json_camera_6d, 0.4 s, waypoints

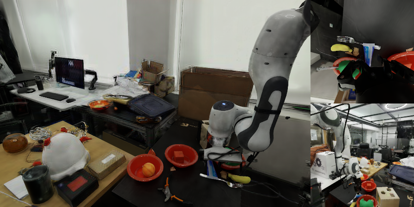R 276 296 755, 7 85 52, -98 -3 19, 59. Camera 611, 1 -93 -37
{"arm": {"position": [0.276, 0.296, 0.755], "rotation": [-0.174, 0.527, -0.832, -0.982, -0.032, 0.186], "gripper": 0.059}}

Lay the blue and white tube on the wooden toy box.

{"arm": {"position": [0.277, 0.330, 0.779], "rotation": [-0.183, 0.527, -0.830, -0.980, -0.035, 0.194], "gripper": 0.059}}
